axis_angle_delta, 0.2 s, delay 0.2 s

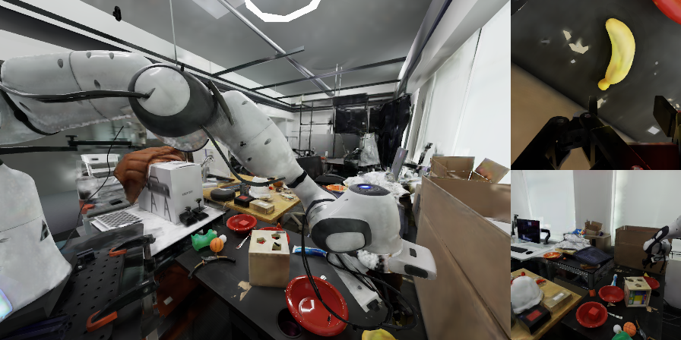R 688 -397 97, 22 -14 -96, 50 87 -1, 58. Camera 235 -476 532, 56 81 -20, 82 -57 -1

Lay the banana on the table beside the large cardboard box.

position: -2.0 2.2 2.8; rotation: 0.73 0.49 0.48 2.0; gripper: 8.7
